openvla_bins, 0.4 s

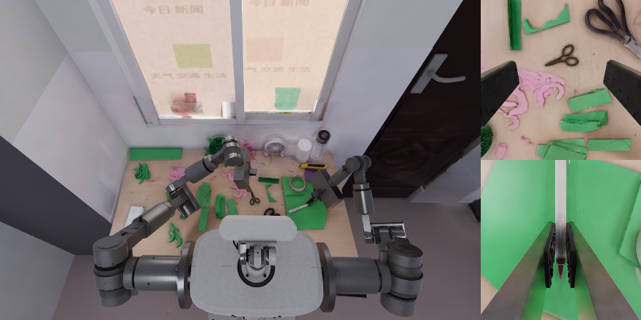R 345 215 1314, -39 63 67, -36 -78 52, 8. L 45 104 1249, 27 54 80, -8 84 -54, 80. Camera 1276, -3 -55 -84

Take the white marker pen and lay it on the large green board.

127 135 138 128 128 128 0 128 128 128 128 128 128 216
